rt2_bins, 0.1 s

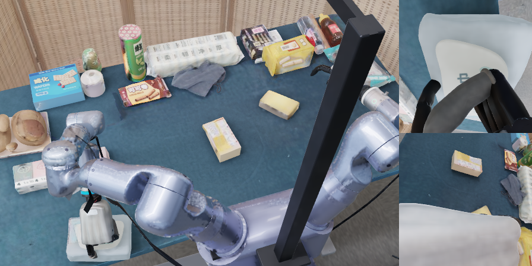R 376 -324 195, 17 71 -68, 91 15 39, 97, tips -34 77 130, -50 160 130, -43 84 83, -61 79 76, -72 80 61. L 179 374 62, 27 20 -94, -95 23 -23, 79, tips 19 86 129, 31 155 141, 29 76 82, 46 81 73, 59 83 56. Camera -413 278 1258, 56 -17 -81, -28 -96 0

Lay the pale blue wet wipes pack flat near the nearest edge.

0 128 128 128 128 128 128 0 128 128 128 128 128 128 128 128 128 128 128 128 128 128 128 127 129 125 128 128 142 170 128 128 128 128 128 128 128 128 128 128 128 128 128 128 128
